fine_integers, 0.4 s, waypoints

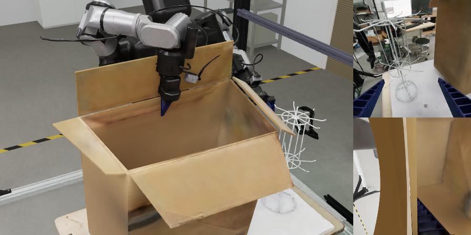R 353 -188 546, -17 0 -99, 99 0 -17, 6. L 249 313 348, 93 -27 -24, -29 -96 -2, 103. Camera 1421 -718 1223, -76 41 -50, 48 88 0
35255,-18801,54639,-21384,-21284,1768,629,24865,31280,34812,23294,-3611,18243,10340

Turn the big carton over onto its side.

35983,-18558,55749,-21416,-21247,1508,0,24865,31280,34812,23293,-3611,18243,10340
